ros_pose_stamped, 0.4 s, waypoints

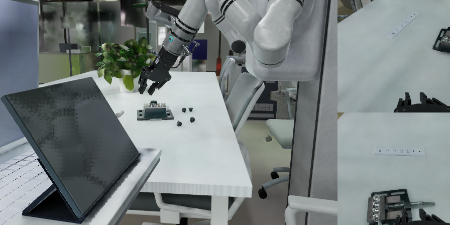R 367 -264 158, 50 14 -85, 14 -99 -8, 31. L 364 144 155, 52 -28 -80, -69 -69 -21, 26. Camera 207 1005 283, 11 -97 -22, -99 -11 0
right_pose: {position: {x: 0.3669, y: -0.2636, z: 0.1579}, orientation: {x: -0.961, y: -0.057, z: -0.263, w: 0.059}}
right_gripper: {position: 0.0310}
left_pose: {position: {x: 0.3645, y: 0.1439, z: 0.1552}, orientation: {x: 0.864, y: -0.394, z: 0.312, w: 0.021}}
left_gripper: {position: 0.0264}

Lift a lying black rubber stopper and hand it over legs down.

right_pose: {position: {x: 0.2817, y: -0.2307, z: 0.1179}, orientation: {x: -0.998, y: -0.013, z: -0.054, w: 0.014}}
right_gripper: {position: 0.0297}
left_pose: {position: {x: 0.2825, y: 0.0351, z: 0.1240}, orientation: {x: 0.809, y: -0.565, z: 0.145, w: 0.067}}
left_gripper: {position: 0.0259}
